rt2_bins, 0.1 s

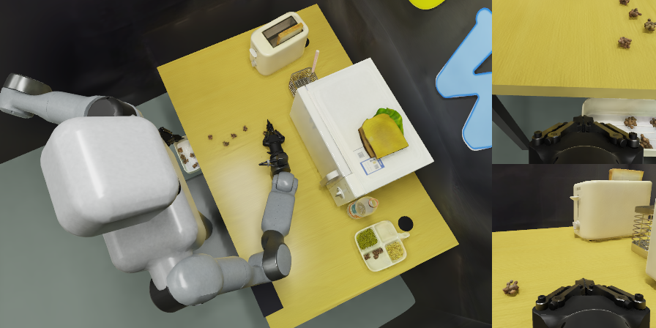R 470 238 5, 21 94 -26, 98 -22 0, 0. L 112 339 -52, 67 -4 -74, 0 -100 5, 1. Camera 163 -211 1361, 10 23 -97, 91 -42 0

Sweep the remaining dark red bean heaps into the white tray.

0 125 129 128 128 128 131 255 128 128 128 128 128 128 255
